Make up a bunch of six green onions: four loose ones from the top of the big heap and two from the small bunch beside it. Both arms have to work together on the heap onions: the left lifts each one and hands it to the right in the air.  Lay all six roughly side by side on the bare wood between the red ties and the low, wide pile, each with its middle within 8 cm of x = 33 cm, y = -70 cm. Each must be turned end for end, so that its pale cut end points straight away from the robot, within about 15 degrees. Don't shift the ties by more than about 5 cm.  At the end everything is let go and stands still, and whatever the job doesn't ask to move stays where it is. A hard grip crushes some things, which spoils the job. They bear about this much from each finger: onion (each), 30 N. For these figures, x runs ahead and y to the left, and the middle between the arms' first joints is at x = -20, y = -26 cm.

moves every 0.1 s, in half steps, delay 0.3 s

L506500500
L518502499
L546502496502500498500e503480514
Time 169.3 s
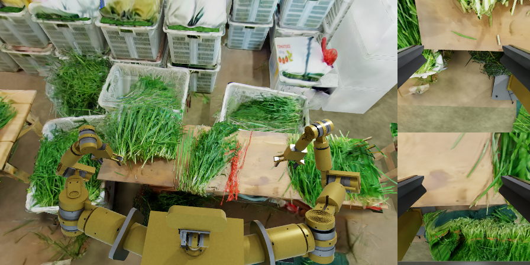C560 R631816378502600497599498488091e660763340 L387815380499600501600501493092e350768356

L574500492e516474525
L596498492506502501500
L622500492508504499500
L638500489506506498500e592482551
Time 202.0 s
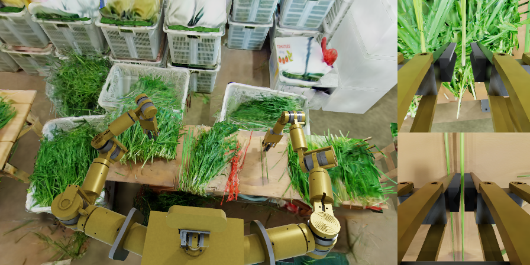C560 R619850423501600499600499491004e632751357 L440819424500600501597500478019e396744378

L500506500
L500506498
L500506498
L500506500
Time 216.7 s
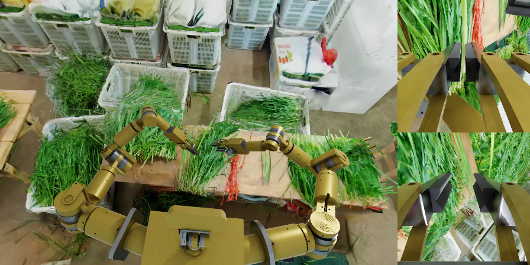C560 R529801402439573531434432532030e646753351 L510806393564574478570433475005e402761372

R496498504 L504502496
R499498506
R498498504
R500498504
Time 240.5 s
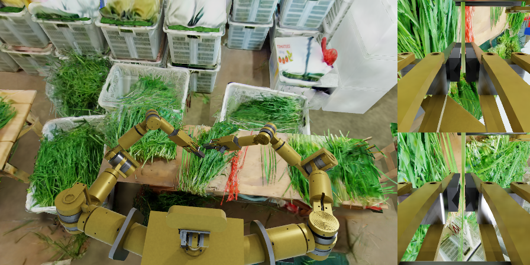C560 R518808406434571524433429524006e638759352 L515807391566571477567430476005e405764370

R504500502 L492490503
R524500504500504500500 L482482505
R545500506498508498500 L473476508500498504500
R581502513495528490500 L460474507503496512500
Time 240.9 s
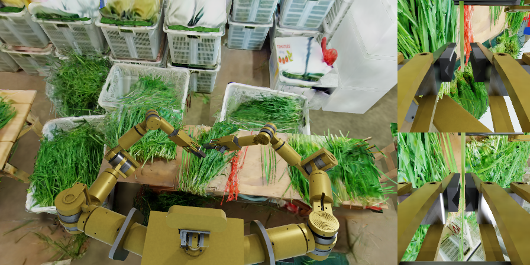C560 R518808406434571524433429524006e639758351 L514807390567571477567429476019e405764371

R610500517495548486500 L450474506505496516500
R628496520490564481500 L442480501506494522500
R638498521484580479500 L436484497506490528500
R634490523482584481500 L431486494508490529500
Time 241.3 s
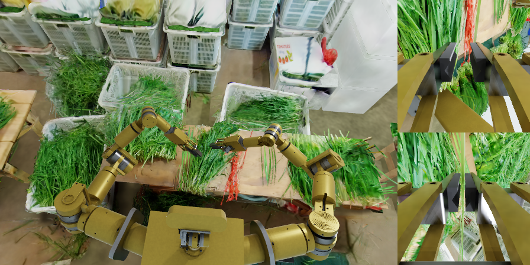C560 R534808408444575534437434542006e644755351 L506801391562576479572435477019e402760373

R630490519477584484500 L429488492509492531500
R628500518473586490500 L429488492509492531500
R624508520472586496500e461490515 L431486492509490531500
R628528516470588500500e479502508 L431488490509492531500
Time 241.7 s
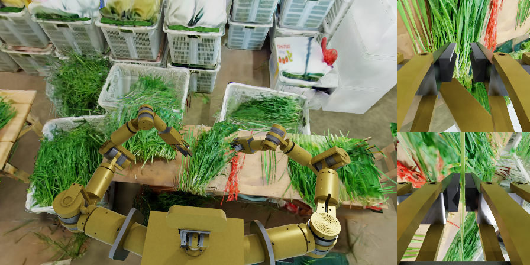C560 R566810412484588544471453583006e644748354 L491799389544589486587454481019e401753375

R628544514470590506500 L431486490508492529500
R632556513471588510500 L435486491508492529500
R636564513471590516500 L437488491508492529500
R638568513477592518500 L451492492506494526500
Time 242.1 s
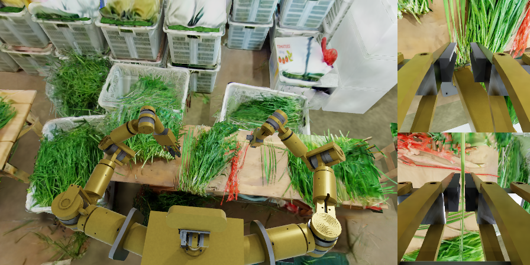C560 R593814416508596525532473591006e639745356 L475797387522597494596478486019e404745377

R636566513484592519500 L465494495506496520500
R619566510489590515500 L482496497503496510500
R607566507495588510500 L494496499500498504500
R571564504499570506500
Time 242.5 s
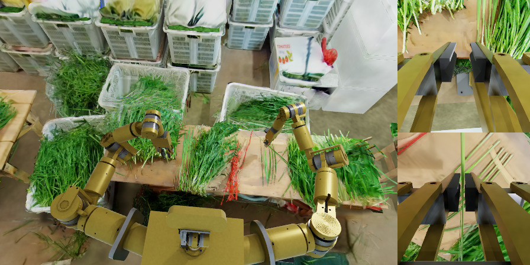C560 R622828420504600504586494552006e642746355 L464796385503600499600497491019e407740378

R546562500498556502500
R520554498498532500500
R504544496498512500500
R498532496
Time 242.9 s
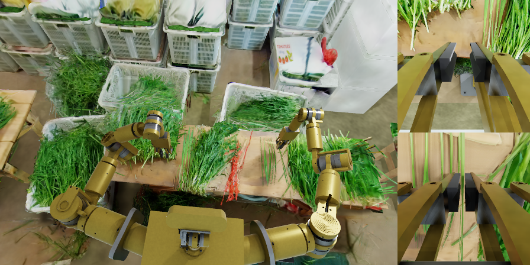C560 R640841422500600501600500497006e645747354 L463795385501600500600499492019e408738378

R498524498
R498516498 Le492490503
R498508498e500512496 Le490490503
hold
